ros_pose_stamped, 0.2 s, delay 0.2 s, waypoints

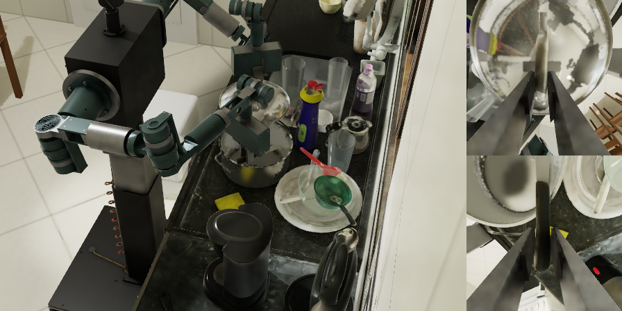R 479 -113 173, 2 7 -100, 85 -53 -1, 17. L 429 166 206, 0 -1 -100, -88 -47 1, 13. Base. Head 0 52. Camera 822 -1441 1510, -20 69 -70, 96 28 0
right_pose: {position: {x: 0.4788, y: -0.1126, z: 0.1726}, orientation: {x: -0.873, y: -0.486, z: -0.026, w: 0.023}}
right_gripper: {position: 0.0170}
left_pose: {position: {x: 0.4294, y: 0.1657, z: 0.2062}, orientation: {x: 0.857, y: -0.515, z: 0.000, w: 0.004}}
left_gripper: {position: 0.0128}
base: {forward: 0.0000, left: 0.0000, turn_left: 0.000}
head: {pan: 0.000, tilt: 0.908}

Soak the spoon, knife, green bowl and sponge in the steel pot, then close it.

right_pose: {position: {x: 0.4783, y: -0.1015, z: 0.1728}, orientation: {x: -0.845, y: -0.533, z: -0.027, w: 0.028}}
right_gripper: {position: 0.0000}
left_pose: {position: {x: 0.4261, y: 0.1883, z: 0.2063}, orientation: {x: 0.861, y: -0.508, z: 0.002, w: 0.001}}
left_gripper: {position: 0.0000}
head: {pan: 0.000, tilt: 0.906}
